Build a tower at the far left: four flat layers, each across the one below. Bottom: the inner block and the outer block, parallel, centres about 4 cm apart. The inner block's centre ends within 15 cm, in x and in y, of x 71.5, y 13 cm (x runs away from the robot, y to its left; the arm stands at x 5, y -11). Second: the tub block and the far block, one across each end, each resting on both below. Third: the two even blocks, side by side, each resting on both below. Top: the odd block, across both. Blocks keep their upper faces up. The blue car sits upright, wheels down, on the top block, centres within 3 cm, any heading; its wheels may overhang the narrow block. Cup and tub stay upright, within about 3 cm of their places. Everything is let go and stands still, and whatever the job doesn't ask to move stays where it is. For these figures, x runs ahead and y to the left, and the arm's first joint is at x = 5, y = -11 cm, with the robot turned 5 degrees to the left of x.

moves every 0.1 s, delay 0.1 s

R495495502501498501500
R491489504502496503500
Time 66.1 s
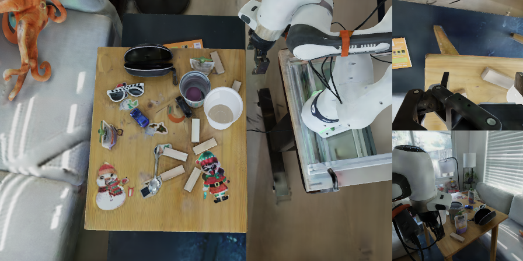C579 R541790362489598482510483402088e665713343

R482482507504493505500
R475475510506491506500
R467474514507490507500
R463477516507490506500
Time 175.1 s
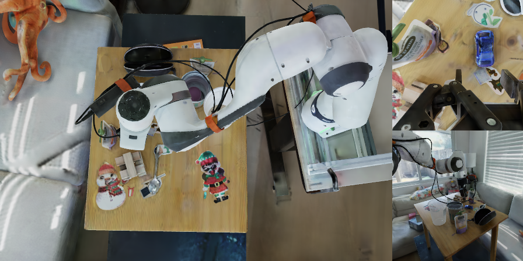C579 R453791314488599512577502563057e576708338

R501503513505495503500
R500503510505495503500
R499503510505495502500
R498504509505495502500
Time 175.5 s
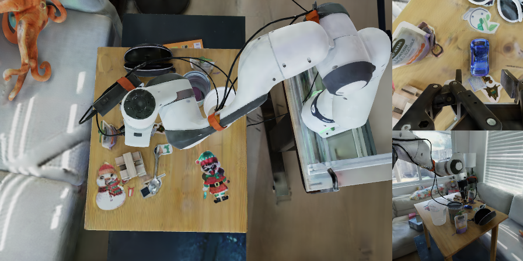C579 R454793317486598513575502566057e577707338

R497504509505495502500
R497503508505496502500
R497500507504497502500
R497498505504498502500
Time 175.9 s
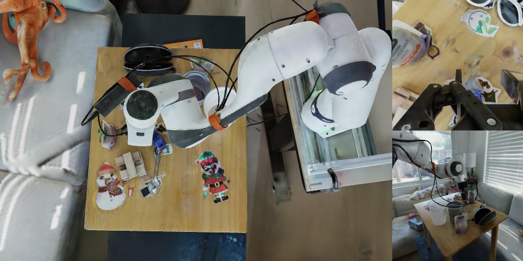C579 R454795318485598514573501568057e578707338

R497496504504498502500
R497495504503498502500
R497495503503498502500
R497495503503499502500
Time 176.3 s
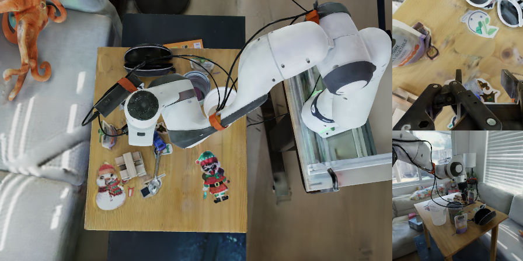C579 R453796319485598515572501569057e578707338

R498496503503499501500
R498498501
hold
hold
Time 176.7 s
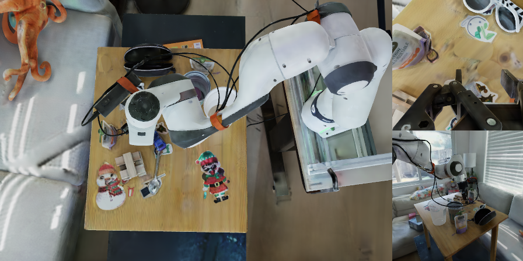C579 R453795320483597517572500570057e578707338

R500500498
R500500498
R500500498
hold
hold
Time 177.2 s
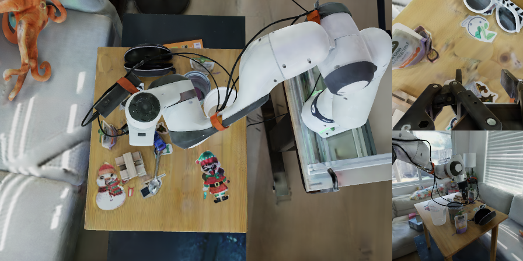C579 R453795320483597518571500570057e578707338

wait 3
R503496496500503500500
R507491491500505500500
R513485484500506500500
R518480479500507499500
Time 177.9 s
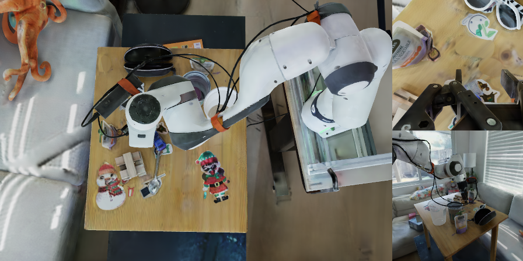C579 R453794318483597518573500568057e579707337

R524480473500507499500
R527483470499507499500
R522489476499505499500
R522498479498505499500
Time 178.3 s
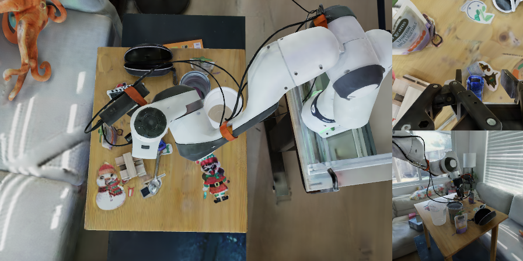C579 R459788309484597520577500563057e582705335

R521506483498505499500
R521510485498505498500
R519509485498505498500
R515506489498503499500
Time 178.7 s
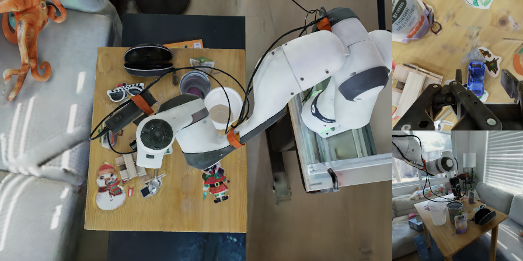C579 R462790305485597521580500560057e583705333

R513506492498503499500
R511507495498504499500
R510509495498504499500
R509510495498504500500
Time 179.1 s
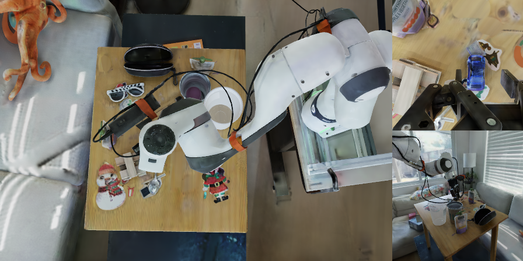C579 R464791304486597521582499558057e583704333

R508510495498504500500
R506509495498503500500
R504506495
R502504495
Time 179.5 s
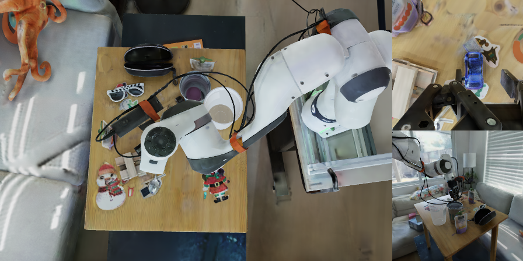C579 R466794303488597522584498555057e583704333

R502503496
R501503496
R501503496
R501503496
R501503496
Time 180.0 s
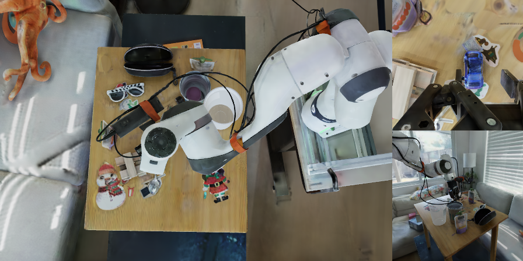C579 R466794303487597522584499554057e583704333

R501502497
R502501497
R502499498
R502499500
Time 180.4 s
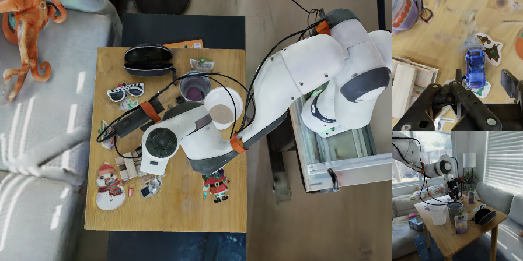C579 R466795302487597521584500554057e583704333

R501498501
R501499501
hold
hold
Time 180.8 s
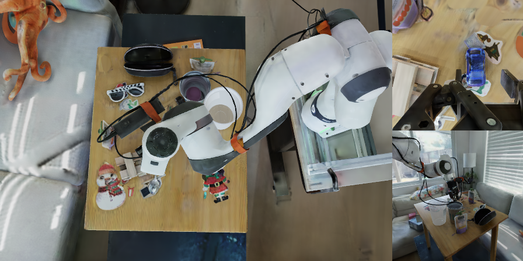C579 R466795302487597520584500554057e584704333

hold
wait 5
R498508501500498500500
R496515503500497500500
R496520504500497500500
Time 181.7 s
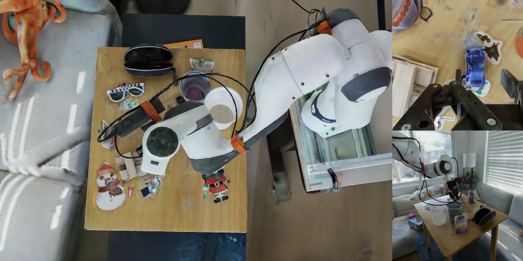C579 R466795302487597520584500554057e584704333

R495522505
R494521505
R492520505
R492517505502497500500
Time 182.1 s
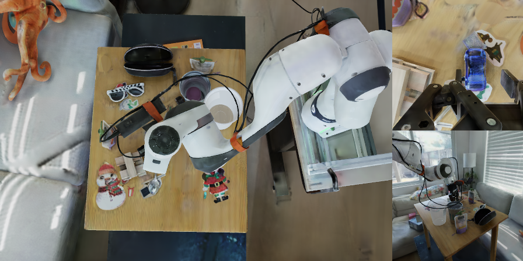C579 R467801303487597518584501555057e583704333

R491515505502498500500
R491512505502498500500
R491510506503498500500
R491508506503498501500
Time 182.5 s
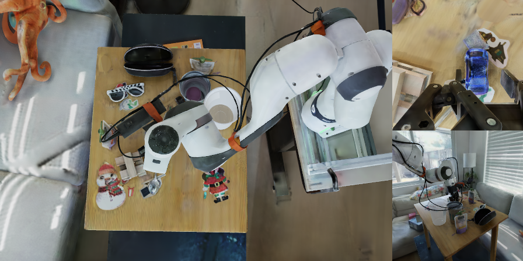C579 R467804303487598518584501555057e582705334

R491506505503498501500
R492505505503498501500
R492504504503498501500
R492504504502498501460
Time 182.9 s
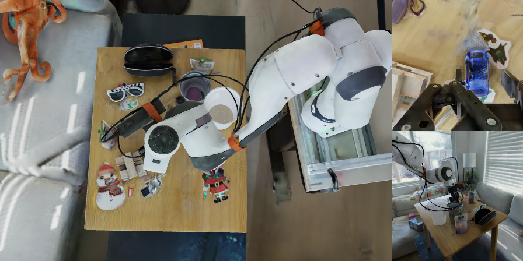C579 R466805303487598518583501555057e582705334

R492504504502498501460
R493504503502499500460
R495503502502499500460
R496501499501499500465
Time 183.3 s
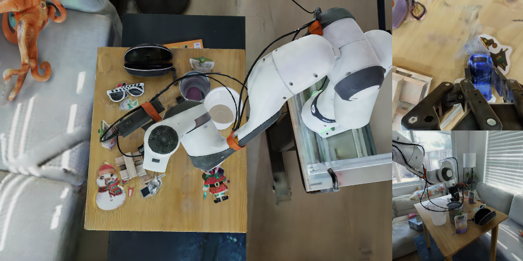C579 R465806305486597520583500556032e581706334

R498501497500500499467
R498501497500500499468
R499501498500500499468
hold
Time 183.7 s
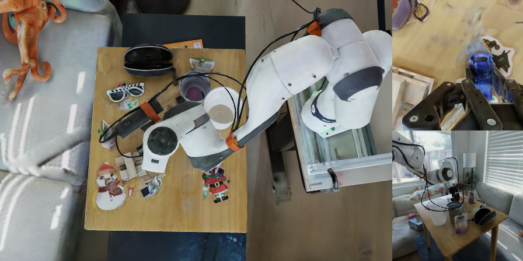C579 R464806304486597520582501557032e580706334

hold
R502501500
R502501501
R502497501
R502493502
R501486503
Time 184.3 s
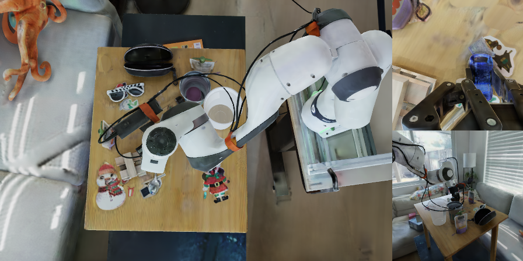C579 R464806304486597520582500557032e580706334

R500479504
R497469502499504500490
R495462500499507500490
R493458494499509500490
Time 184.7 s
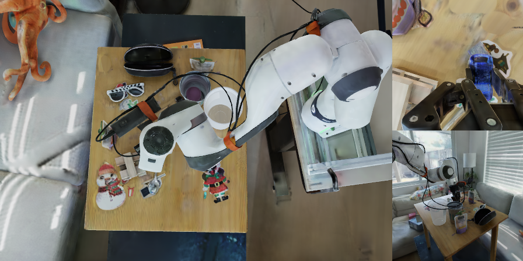C579 R463802305487597521583499556032e580706334

R491457487498510500490
R488460481498510500490
R486464477497509499490
R482469474497509499490
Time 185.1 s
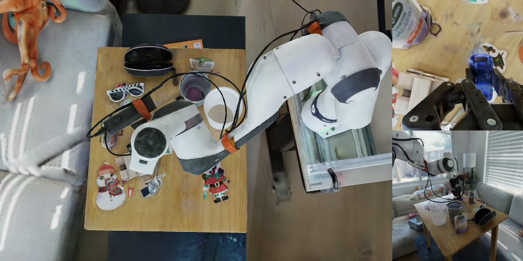C579 R459789302488597523587499549032e577708332

R479472473497509499490
R476477471498509500490
R474480470499509500490
R472488469499510500490
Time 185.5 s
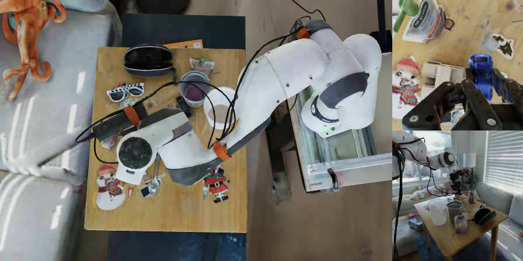C579 R454782294490597522590499543032e570713329

R472495470499510501490
R477498478499508501490
R481504485500509501490
R485505490500509501490
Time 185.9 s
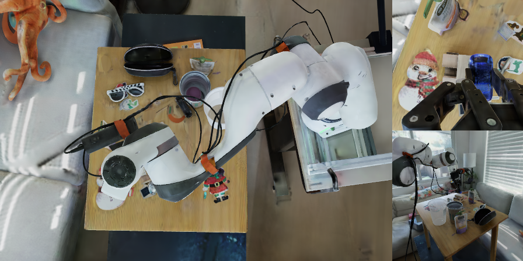C579 R449784286492597523593499537032e561721324

R487505492500509501490
R491501495499507501490
R494499498499505502490
R496498501500504502490
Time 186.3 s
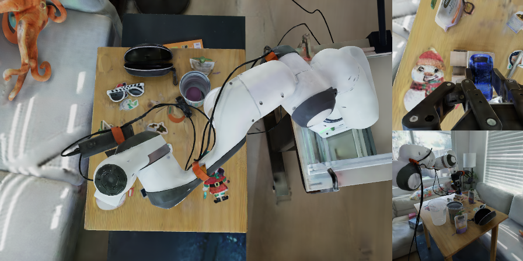C579 R446788283494597523595498532032e557725322

R497498502500503502490
R497497502500502502490
R497498502500502502490
R497499502500502503490
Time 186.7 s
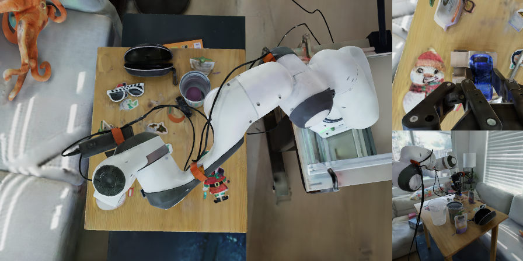C579 R446790284495597523595497531032e556726322

R497497501500502503490
R497497501500502503490
R497496501500502503490
R497496501499501503490
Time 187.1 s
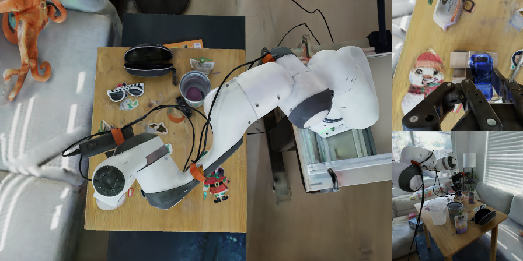C579 R446791284495597524595497530032e556727322

R497496501499501503490
R497496501499501503490
R497496501499501503490
R497496501499501503490
R498496502
R500496502
R502496503
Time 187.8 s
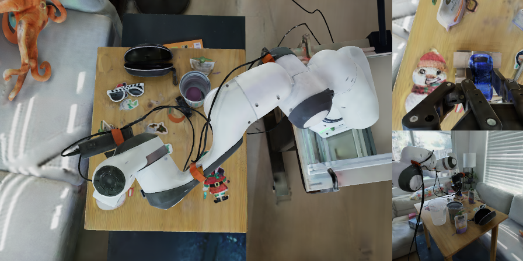C579 R445791283494597523595499530032e556727322

R503496503
R503496503
R503497502
R502499500
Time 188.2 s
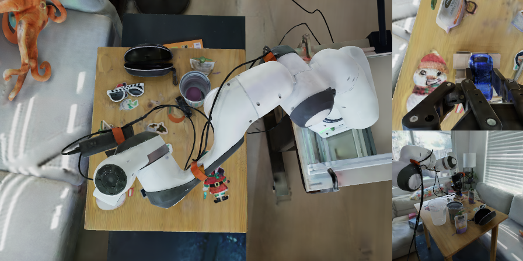C579 R445790284493597523596500529032e557726322

hold
hold
hold
hold
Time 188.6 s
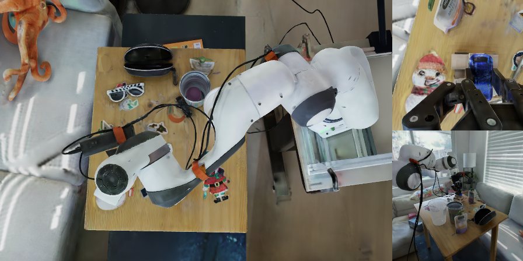C579 R446790284493597523596500529032e557725322

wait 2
R499502499
R499504498
R499507498
R499509499
R499507499
R499505499
R499504500500501500525
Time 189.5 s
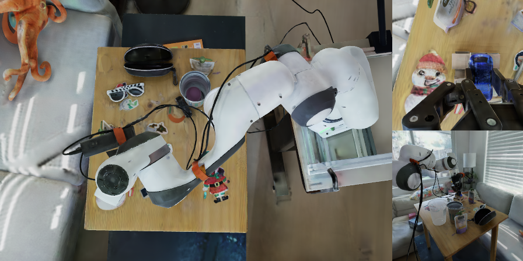C579 R445791284493597523596500529032e557725322

R500504500500501499525
R500503500500500499525
R499502499500500499518
R499498499500500500509
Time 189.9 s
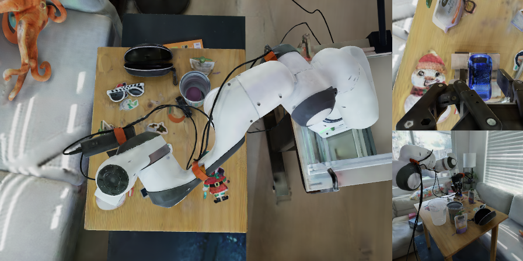C579 R446792284493597523596500529052e557725322

R499493499
R499486499
R499479499
R501471500
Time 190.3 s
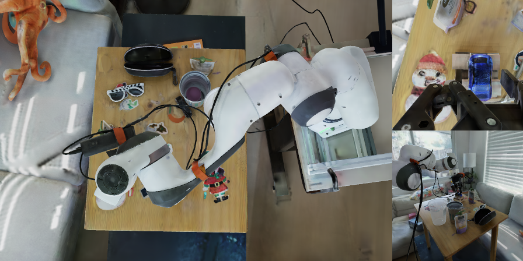C579 R445790284492597523596501529057e558725322

R505465500
R513464502
R519464502501498497500
R522472503501498497500
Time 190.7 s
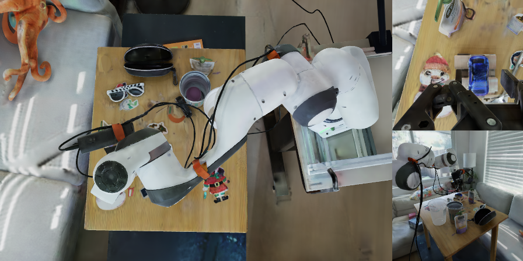C579 R445783285491597523596503527057e558724322

R521480503500498497500
R521488503500498497500
R520493504500498496500
R520495505500498496500
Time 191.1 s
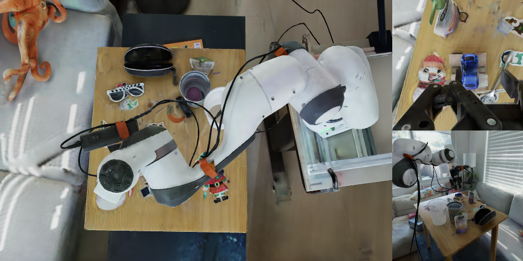C579 R448777285491597523596503527057e561721323

R519494505500498497500
R518494505500498497500
R515494504499498497500
R511495502499498498500
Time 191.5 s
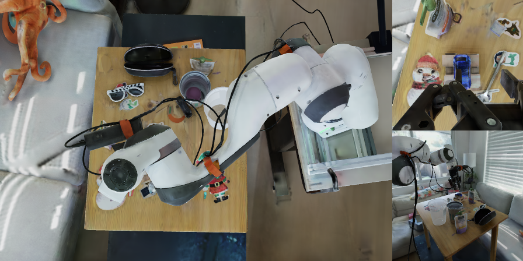C579 R451777286492597524596501527057e564719323

R509496501499498498500
R507497500499498498500
R507498500499498498500
R505497500
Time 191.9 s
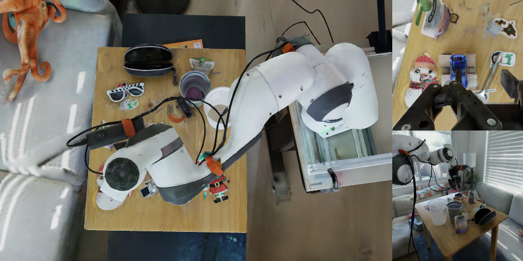C579 R453776286492597524596501527057e565718324

R504497501
R503498501
hold
hold
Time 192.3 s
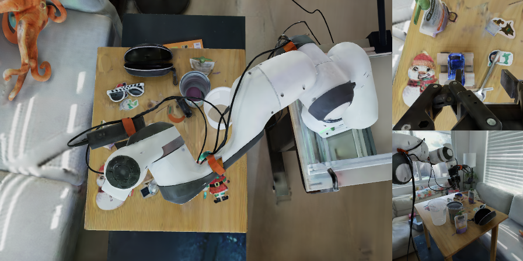C579 R454775287493597523596500529057e565717324

hold
hold
hold
hold
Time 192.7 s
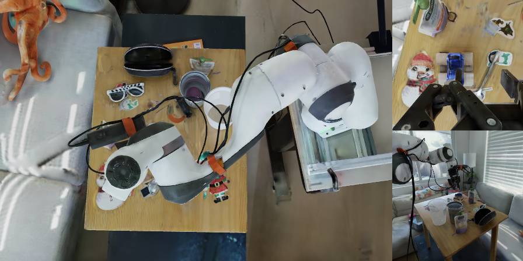C579 R454776287493597523596500529057e566717324

hold
hold
hold
hold
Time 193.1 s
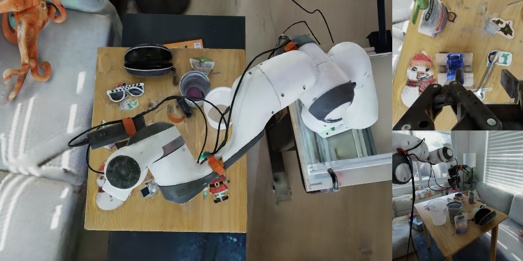C579 R454776287493597523596500529057e566717324

hold
hold
hold
hold
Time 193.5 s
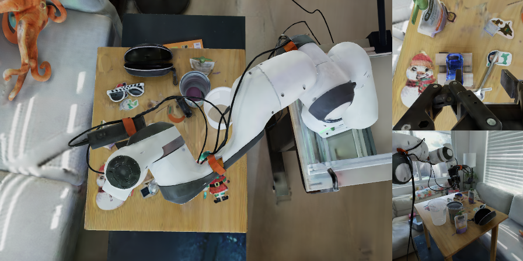C579 R454776287493597523596500529057e566717324

done
